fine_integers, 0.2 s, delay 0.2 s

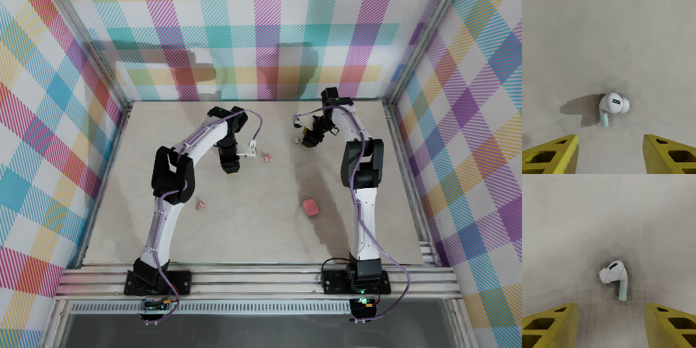R 530 -184 42, 17 47 -87, 97 -22 7, 41. L 405 96 45, -6 0 -100, -98 -20 6, 41. Camera -150 -24 942, 50 1 -87, 0 -100 -1
52975,-18410,4245,-21765,-17684,-6363,4099,40497,9595,4529,24010,-19640,-625,4123

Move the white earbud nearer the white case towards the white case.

53062,-18613,4186,-21837,-17674,-6379,4082,40246,9622,4404,23968,-19643,-806,4041
